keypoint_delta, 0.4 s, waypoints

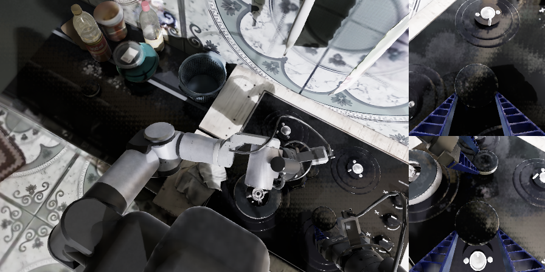R 343 885 25, -16 76 63, 97 0 25, 62. L 304 921 195, 63 77 11, 16 0 -99, 62. Camera 959, 0 95 31, 100 0 0

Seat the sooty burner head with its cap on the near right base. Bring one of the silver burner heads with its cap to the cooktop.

R500500500514500504486500497 L502520501498500515502499488
